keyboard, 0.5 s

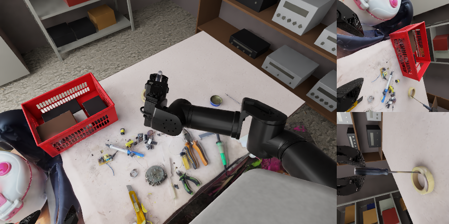R -40 633 619, 4 39 92, -98 -16 11, 20. L -335 660 101, -10 59 80, 99 -2 14, 92. Camera 823, 0 83 56, 100 0 0

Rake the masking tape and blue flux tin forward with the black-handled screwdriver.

R> d23 r2 s18 k1 q1 l6 x20
